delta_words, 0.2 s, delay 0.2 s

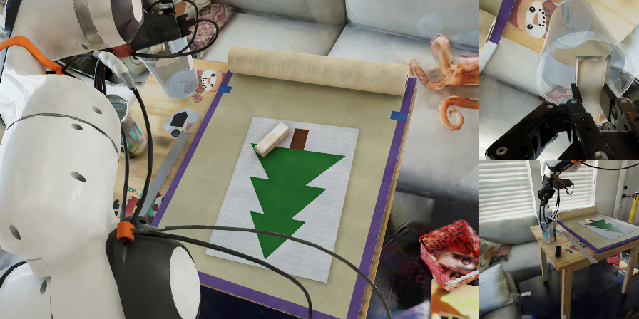R -305 556 691, -8 90 42, -99 -1 -16, 26. Camera 724, -19 82 54, 97 22 0

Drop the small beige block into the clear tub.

R right 1 down 31 away 5 tipnear 1 cw 2 tipright 1 close 26
